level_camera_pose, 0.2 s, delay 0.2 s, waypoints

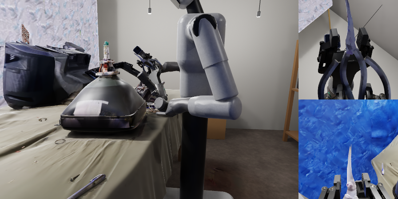R -43 15 1093, -36 -17 -91, -70 70 14, 32. L 14 60 1121, -21 -68 70, 71 -60 -37, 32. Camera 359, 0 21 98, 100 0 0
R489504523464483409430570514032 L503515530479432570571440463032

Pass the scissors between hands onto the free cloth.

R489504523464483408430570515033 L503516528490437577571441461000
